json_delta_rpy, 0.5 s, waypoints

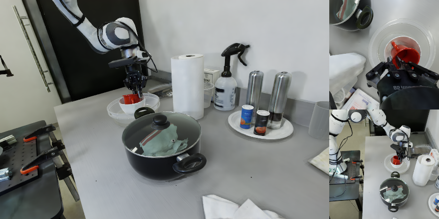R 592 22 113, -12 -23 -97, -51 85 -14, 22. Camera 256 -669 390, 52 74 -44, 79 -61 -9

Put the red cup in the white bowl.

{"arm": {"position": {"x": -1.4, "y": 7.0, "z": 38.2}, "rotation": {"roll": 0.1, "pitch": 0.0, "yaw": -0.1}, "grip": 0.37}}
